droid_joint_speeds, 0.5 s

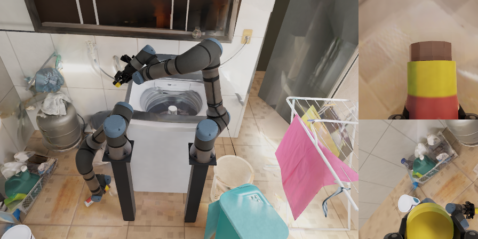R joints -35 -109 -105 -25 125 18, 370 304 1072, -21 68 -70, 65 -44 -62, 52. L joints -5 -232 -43 -2 79 125, 213 519 18, 18 -15 -97, -64 -77 0, 48. Camera -937 -41 1996, 73 -4 -68, 0 -100 6

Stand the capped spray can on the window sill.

[0.00, 0.00, 0.00, 0.00, 0.00, 0.00, 0.86, 0.00, 0.23, -0.42, 0.19, 0.00, 0.00, 0.91]
